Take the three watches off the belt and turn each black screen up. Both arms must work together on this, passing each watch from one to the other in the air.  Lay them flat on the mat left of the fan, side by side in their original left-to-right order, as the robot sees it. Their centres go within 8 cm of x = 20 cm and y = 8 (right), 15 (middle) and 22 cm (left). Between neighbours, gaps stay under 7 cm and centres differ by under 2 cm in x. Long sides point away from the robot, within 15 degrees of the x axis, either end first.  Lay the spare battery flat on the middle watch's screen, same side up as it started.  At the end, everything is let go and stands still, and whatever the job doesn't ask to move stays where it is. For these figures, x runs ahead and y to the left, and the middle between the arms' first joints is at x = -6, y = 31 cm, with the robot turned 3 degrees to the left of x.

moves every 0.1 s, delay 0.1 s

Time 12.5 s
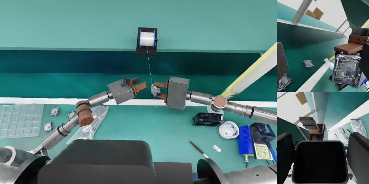C566 R518691337407524528507587451049e657664291 L503685345590506542537438430068e384706264

R501519471533474487490 L504530513507511519500
R496519474534475487490 L509531513507512518500
R491521476535476488490 L513529511508512517500
R488522478536476489490 L514528511509512517500
R486524479537476489490e485494524 L515528510508512516500
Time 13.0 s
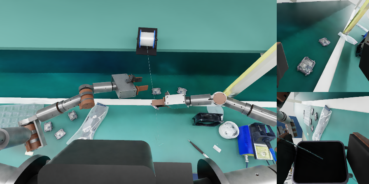C566 R517703321408539503538589526049e655667290 L508702351591533524536460416068e375695296

R484524481537477489490e482492527 L517527510509513515500
R484527483538477489490 L517528510509513514500e526479526
R482528486539477491490 L518528508509512514500e534487515
R481529488538478491490 L521522506509511511500
R483531491538479492490e473505516 L518525505509512511500
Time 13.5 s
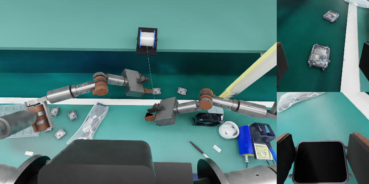C566 R509719312419558500525535590049e645667301 L516718355583554511522485404068e385682313

R488525494526485495490e481504511 L517519504507511509500e534493502
R493521495514491496490 L513517504506508507500e532502493
R496516498507496499490 L510510502503505503500
R498513498 L505508500502503502500
R500508499 L501505500e507505494
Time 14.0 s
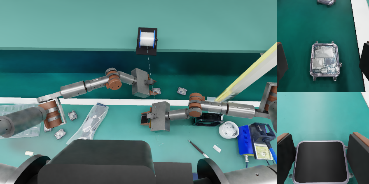C566 R504731310423564506507500600049e637670304 L523728357577564504507498400068e399677316

Le504506494
L501498502
hold
hold
hold
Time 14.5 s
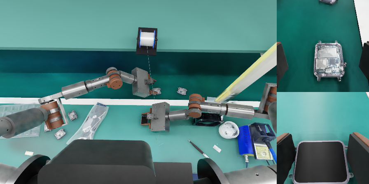C566 R504732310423564506507500600049e637671304 L524727358576564505507500400068e401678315

hold
R500501500 L509506497500501500500
L517513495500502500500
L512515496
L505516498e511506490
L502510499e507506492
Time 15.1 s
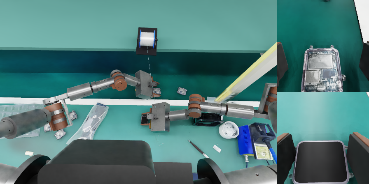C566 R504733310423564506507499600049e637671304 L528733356576564504505500400068e406678313

L501502499
hold
hold
R500501500500500500522 L500501500500500500463
R500501500500500500522 L500502500500500500463
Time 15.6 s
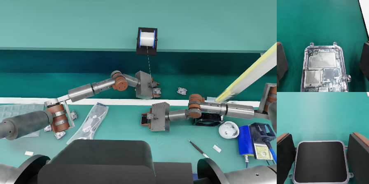C566 R504733310423564506507499600056e637671304 L528735356577564504505500400057e407679312

R501489501496503501508 L500501500500500500483
R502477502492506502500 L500500500500500500491
R507470506479515508500 L498491499500499499491
R511467510467524512500 L495481499500499498491
R515467513464526513500 L482471495498493488490
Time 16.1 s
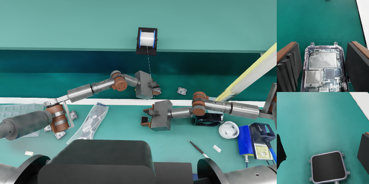C566 R505722311418558504523525594071e642669302 L528732356577563504506499400040e404681309

R516469515463526514500 L469463491496487479490
R516469517462525514500e524486490 L462461485496485475490
R515469519462524515500e522486491 L460461483495484473490e457546429
R513469522462523516500 L462460482494483472490e471539421
R511469524462523517500 L465462481493482471490
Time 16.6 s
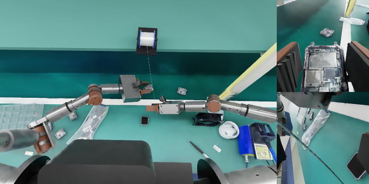C566 R513703321408537512539586534071e654664295 L512710350594527523528485405040e383699287

R507469525462522518500 L469456482494482470490
R504469526462522518500 L473457479494483470490
R497470527463521519500e497499505 L481453480494483470490
R491471526465519519500 L489453481495484472490
R487479517473515515500 L501470487496489479490
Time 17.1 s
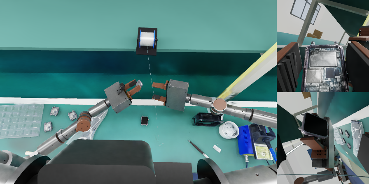C566 R515686336407519533502589455071e657665290 L497683341581478554541455420040e380708253

R483487506482510510500 L512486493497493487490
R489493502491505505500 L509492497499497494490
R496498499 L503499499
hold
hold
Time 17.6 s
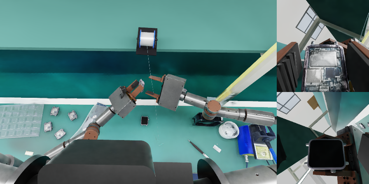C566 R510680339410515541483576437071e651667296 L500676338571467562539445426040e386708247

hold
R493502501
R485503502
R482500500
R483498498
R491499499
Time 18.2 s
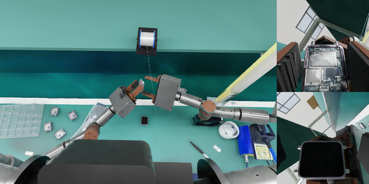C566 R504681339410515541484576437071e647668299 L500676338571467562539445426040e386708247

R498499500
hold
hold
hold
R500501501500500500468
R500501502500500500468
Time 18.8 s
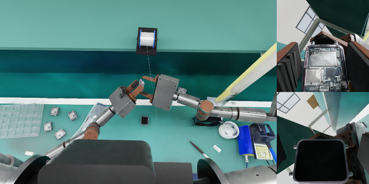C566 R502681339410514541483576437061e645668300 L500676338571467562539445426040e386708247

R500501501500500500488
R500501500500500500490
R500500500500500500490
R500500500500500500490
L500500500500500500520
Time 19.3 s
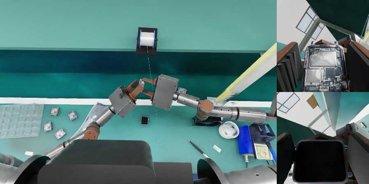C566 R502681339410514541484576437049e645668300 L500676338571467562539445426040e386708247

L500500500500500500520
L500500500500500500507
hold
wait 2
R511505500504497498490 L495498499
R522509500508494497490 L490497498
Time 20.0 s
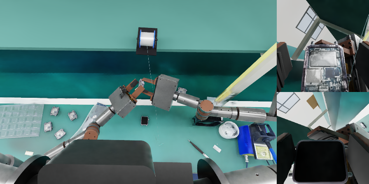C566 R503681339409514540485577438049e646668299 L500676338571466562539445426060e386708246

R527516493520486490490 L488506501499503507500
R528520485532479484490 L488514505498506512500
R524524480536476483490 L492522510497507516500
R520527477536476484490 L499529513496508520500
R516528478537477484490 L500533518495507523500
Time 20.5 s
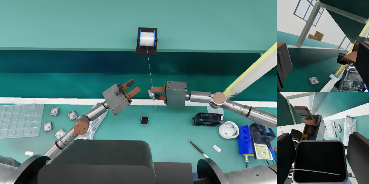C566 R515690331404523515521597486049e656669289 L496684340583485554541452423060e387708242

R512530475537476484490 L502535519495507526500e514499529
R508531476538476485490 L503533520495505526500e507500541
R506532477539476485490e499485517 L502534521497505528500
R503533478538476486490e496484520 L503535518495503528500
R502535480539476486490 L503535518495502528500
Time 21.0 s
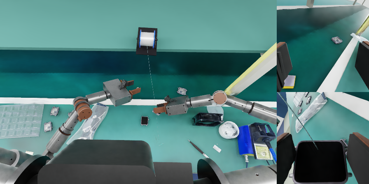C566 R521709317413549498536567565049e656664292 L496705349583535543553468422060e397706256

R499537482540477487490 L503534518496500528500e507489554
R497538484540476487490 L502534518497499529500e504486557
R498531489528483491490e486502512 L502528515498499525500
R497523493516490495490e490502508 L501525512498498521500
R498518496508494497490 L502515508499499514500e503487530
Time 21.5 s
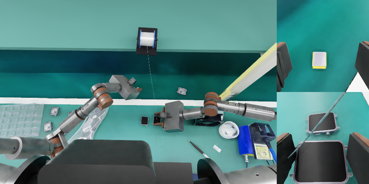C566 R521728309426567504511505599049e651664298 L497724358554575539565493424060e405700278

R498514498 L501512503499499508500e491491527
R500508499 L499506502501500504500
L499500502
hold
hold
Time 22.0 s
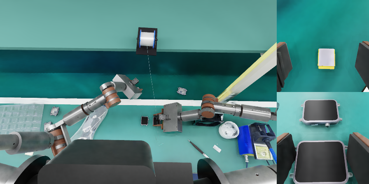C566 R521733309427568505507500600049e649665299 L497728359545580540566500425060e406696287

hold
R500501500 L505508501499502500479
R500502500 L510515503499504500479
L506515503500502500494e490495516
L501515501e486496516
L499510502
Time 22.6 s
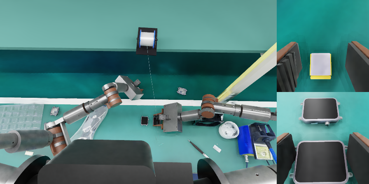C566 R521734309427568505507500600049e649665299 L500734360546580538564499423041e404696290

L499506501
L500500500
L500500500
L502502501
hold
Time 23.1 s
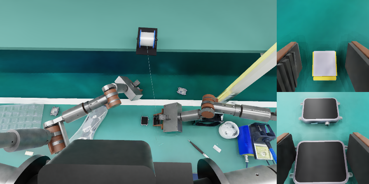C566 R521734309427568505507500600049e649665299 L499736360546580538564500423041e402695291

hold
hold
R500500500500500500520 L500500500500500500474
R500500500500500500520 L500500500500500500474
R500489504498503500507 L500500500500500500491
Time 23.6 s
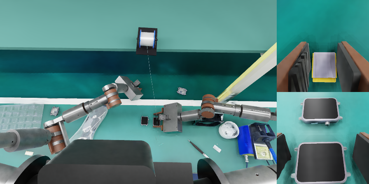C566 R521734309427568505507500600065e649665299 L499736360546580538563500423023e402695292

R501478508496506500500 L500500500500500500492e492496511
R503478521488520501500 L500495500500500500492e491494514
R507481535480533501500 L499490500500500500492
R510486540480538502500e501504496 L502484494500504501490
R513492538480539502500e498506497 L504479487500507501490
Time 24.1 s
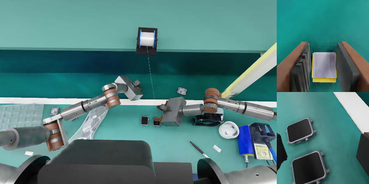C566 R523724320430570516543523587068e650666298 L499734359546581537563500422023e400694295

R515495536481540501500 L508481477500511501490
R516496534482541501500 L512486468500515501490
R517498530482541502500 L514489465500515501490
R519500528482541501500e481510508 L514492464500515501490
R519499526483541501500e477506514 L516494464500516500490
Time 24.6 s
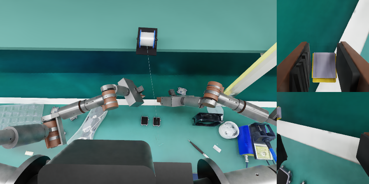C566 R533723339451579538587546517068e644673296 L505726344552582524542500409023e400692297

R519498526485541501500 L516495464500516500490e509503492
R520501523485541500500 L517496464500515500490e512504489
R521502519484542500500 L519496463499515499490
R522502517484542500500e473499517 L519498464500516499490
R522503516484541500500e476494519 L519499465500515499490
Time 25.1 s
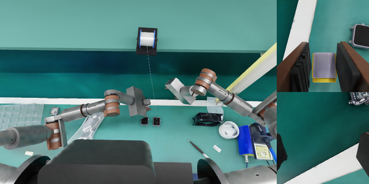C566 R546724351484591537566538435068e629679301 L514723324557582508513500401023e404692296

R522501516485541500500 L518505468500514499490e514503488
R522502513484542500500 L517509471500514498490e514505485
R521505509484541500500 L512512481499508499490
R522506506485540499500 L505515492499503500490
R516507504489530500500e491496507 L502512497
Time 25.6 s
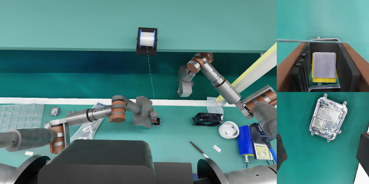C566 R560727357506599510495511401068e617678308 L522727310559580495490500400023e409693292

R510509502492521500500e496497504 L500509499e502505490
R507505501496511500500 L500505499e502504491
R503501501
hold
hold
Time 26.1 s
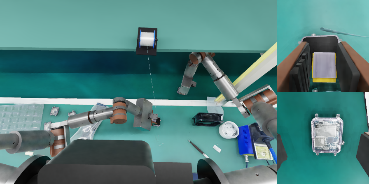C566 R564729358507600499468501405068e615678309 L522730309559580494489500401023e409695289

hold
R498508497499501500500 L508503500
R497517494 L516507499
R498518495 L510505499
R500516498 L502503500
R500508499
hold
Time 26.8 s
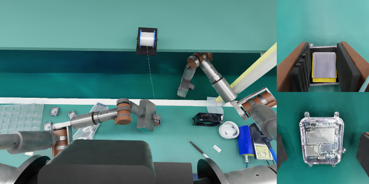C566 R563736357506600498467500406068e614680307 L526733308559580493490499401023e412694288

hold
hold
R501502500500501499462 L500500500500500500540
R502503500500501499462 L500499500500500500540
R500500500 L500500500500500500531
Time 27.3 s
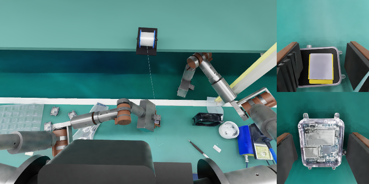C566 R563737357507600498467500406044e614680307 L527733308559580493490499401051e412694289

R500500500500500500508 L500500500500500500509
R500501500500500500508
hold
hold
hold
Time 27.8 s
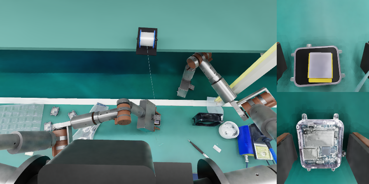C566 R564737357507600498467500406048e614680307 L526733308559580493490499401070e412694288

R500500500500500500482 L499492501500499499500
R500499500500499501482 L498483501499499498500
R500500500500499501491 L491474505496492488500
R501500500500500500491 L485469510493485478500
R495489499500499501491 L476471513491481474500
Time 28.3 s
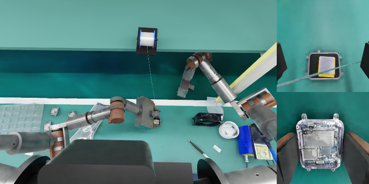C566 R563737357507600498467500406041e614680307 L525723310570571496498496400070e406697284

R490478499501498502490 L471475515490479472500
R471471497504489512490 L470477514489479471500
R453467496506481522490 L469478516489479471500
R446465494506480527490 L467479515489479471500
R446467492506479529490 L468480514489479471500e470502453
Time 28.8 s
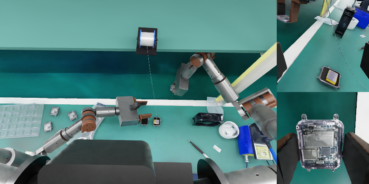C566 R548723355484599503487501401041e615680307 L510707319595524520527469409070e384708257

R447467492507480529490 L468480516490479472500e473499466
R447465492506481530490 L468480516490479472500
R447463491505481531490e498507493 L469480516490479471500
R449463491504482531490e492506495 L470480515491480471500
R449461491503482532490 L471481514490480472500
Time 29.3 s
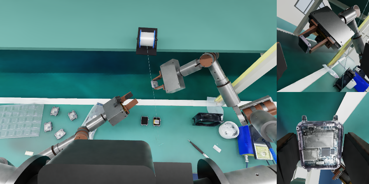C566 R518704351431573497522517404041e614685302 L492694330579480558533434432070e373708241

R449460489502482533490 L470478516491479472500
R452458489502483533490 L474479515491481473500
R453458490501484533490e459499504 L477480515492482475500
R463471492501488524490e466496505 L489485513494487482500
R474484493500493515490 L501489510496492488500e534497494
